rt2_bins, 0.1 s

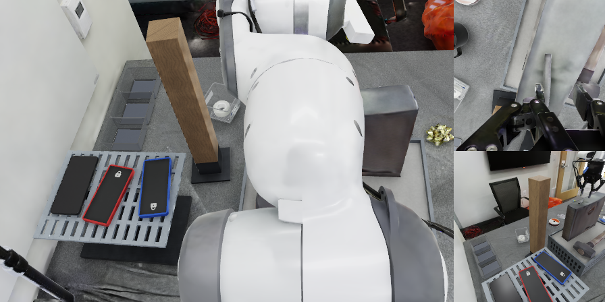R 597 31 400, 1 2 -100, -97 -26 -2, 38. Camera -10 4 1066, 55 21 -81, 13 -98 -16

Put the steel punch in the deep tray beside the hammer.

0 128 128 125 128 128 128 145
